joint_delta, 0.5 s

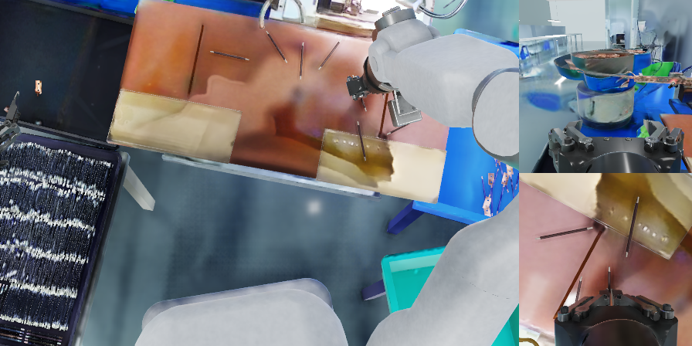R joints -105 -64 33 99 -32 26 -1, 501 -302 9, 21 3 -98, -15 99 0, 4. L joints 76 -45 -49 -121 -50 34 6, 541 326 154, 93 -25 -27, -26 -96 -1, 88. Camera 85 -47 1136, 25 -4 -97, -15 -99 0

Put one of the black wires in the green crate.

R551503487524499524505496
